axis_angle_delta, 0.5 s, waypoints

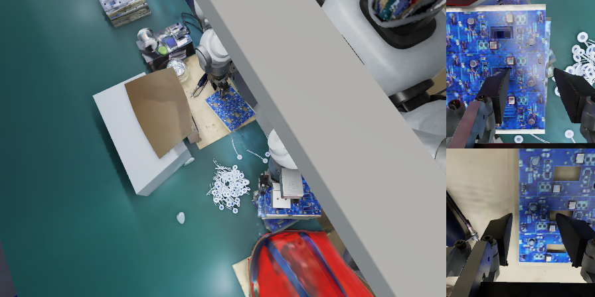R 258 -235 22, 0 0 -100, -18 98 0, 44. L 303 190 143, 14 25 -96, 88 -48 0, 46. Camera 451 160 912, -11 -21 -97, -88 47 0

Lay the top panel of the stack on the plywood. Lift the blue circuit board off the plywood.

right position: -0.1 0.0 -0.3; rotation: -0.98 0.10 0.14 0.1; gripper: 0.0
left position: 0.0 0.0 -0.3; rotation: 0.60 0.80 0.02 0.2; gripper: 0.0
